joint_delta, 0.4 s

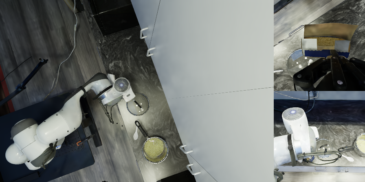R joints 3 20 10 -105 -2 123 46, 616 138 149, -3 4 -100, 55 83 2, 0. Camera 662 19 1404, 2 6 -100, 93 -36 0

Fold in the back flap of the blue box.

R510456496455479511526499
